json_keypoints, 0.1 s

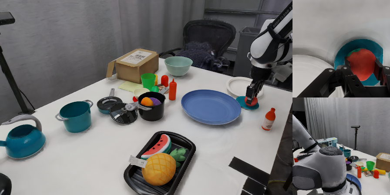R 435 -271 32, 0 0 -100, 11 99 0, 41. Camera 315 577 500, 57 -63 -53, -75 -66 -2
{"arm": {"points": [435.4, -271.2, 152.2, 432.1, -301.1, 32.1, 438.9, -240.6, 32.3]}}

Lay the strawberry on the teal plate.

{"arm": {"points": [400.1, -270.6, 151.4, 399.0, -280.3, 31.3, 401.3, -259.7, 31.4]}}
